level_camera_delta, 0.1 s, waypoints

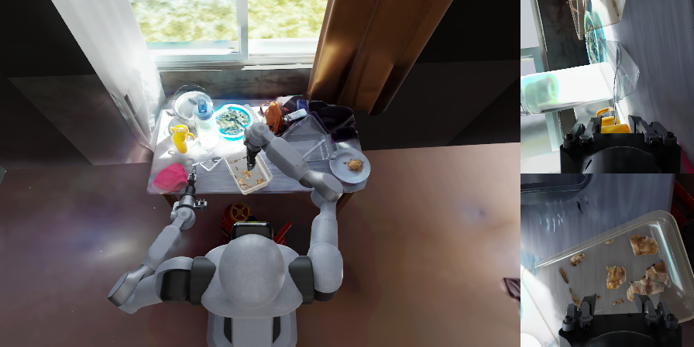R -31 1203 709, -16 99 6, 8 7 -99, 56. L -305 1250 702, 1 25 97, -15 96 -24, 40. Camera 1317, 2 88 48, 100 -2 0

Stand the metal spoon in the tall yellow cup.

R499511500501499500491 L502503511500501500490
